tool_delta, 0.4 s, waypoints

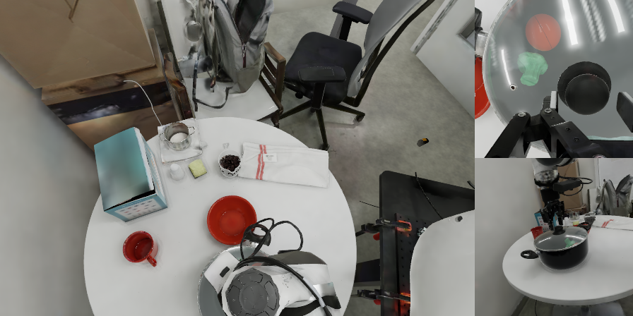R 15 729 -9, -1 100 0, 3 0 -100, 63. Camera 888, 0 89 46, 100 0 0

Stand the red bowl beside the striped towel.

R504436458490499511503
